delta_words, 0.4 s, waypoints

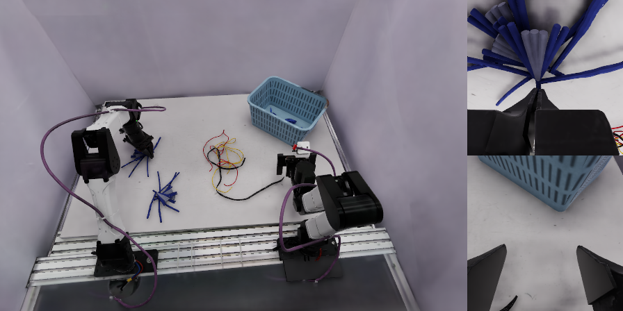R 226 797 528, 3 22 97, 100 -8 -1, 86. L -368 835 580, 0 100 -1, 61 1 79, 3. Camera 864, -1 82 57, 100 1 0

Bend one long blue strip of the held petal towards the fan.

R left 20 up 67 near 3 tipnear 5 ccw 8 tipleft 12 L right 16 up 88 away 2 tipaway 6 cw 4 tipright 8 close 3
